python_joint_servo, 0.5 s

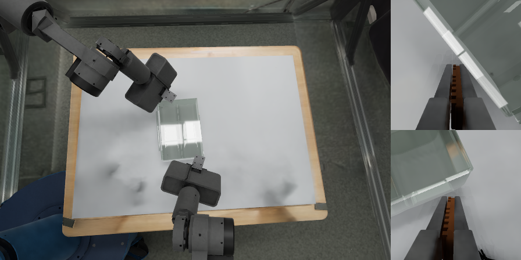R joints -152 -91 57 -114 52 17, 450 -2 35, 35 36 -86, 72 -69 0, 0. L joints -29 63 -88 -63 69 -3, 461 222 38, 29 -10 -95, -85 -48 -20, 0. Camera 389 -33 727, 15 18 -97, 89 -45 5
right.servo_j([-2.645, -1.590, 0.994, -1.981, 0.905, 0.291])
right.gripper.move(0.000)
left.servo_j([-0.507, 1.094, -1.530, -1.096, 1.198, -0.050])
left.gripper.move(0.000)

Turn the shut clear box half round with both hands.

right.servo_j([-2.641, -1.631, 0.859, -1.915, 0.850, 0.185])
left.servo_j([-0.478, 1.043, -1.661, -1.038, 1.221, 0.050])
